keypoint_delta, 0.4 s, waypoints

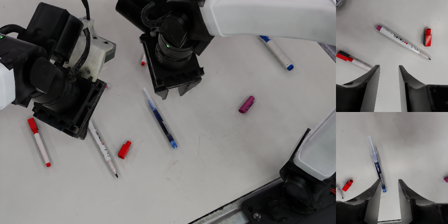R 9 624 424, -11 94 33, 96 1 30, 28. L -159 626 347, 18 94 30, 88 -1 -48, 31. Camera 703, 0 86 52, 100 0 0

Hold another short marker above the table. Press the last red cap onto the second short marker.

R505491566513500516525500496 L529501496498503498488501499
